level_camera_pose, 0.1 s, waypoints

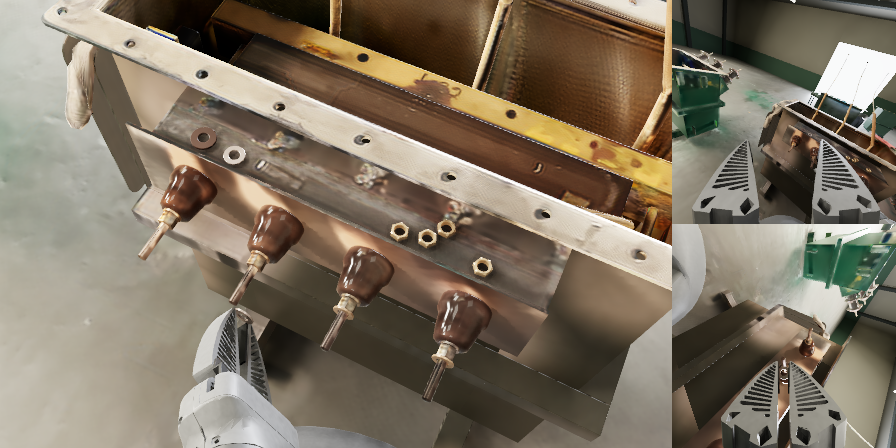R -97 644 230, -12 52 84, -56 -74 38, 16. L -289 457 135, 9 37 92, 95 -32 4, 119. Camera 1433, 0 88 47, 100 0 0
R476661307488552584444426538016 L428614284509537592595468504119

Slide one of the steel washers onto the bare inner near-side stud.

R475662308487550586438429532012
